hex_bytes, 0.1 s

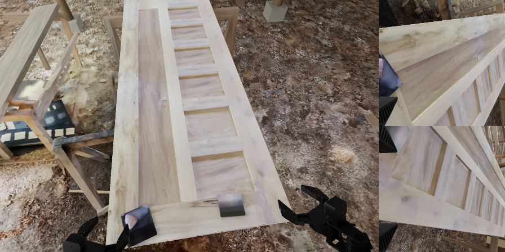R 372 783 210, -37 59 72, 88 -2 47, 107. L -270 796 116, 16 60 78, 98 1 -21, 108. Camera 943, 0 84 55, 100 0 0

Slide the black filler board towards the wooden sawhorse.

7D178484386F7AD75A1537B783E81879779F891163
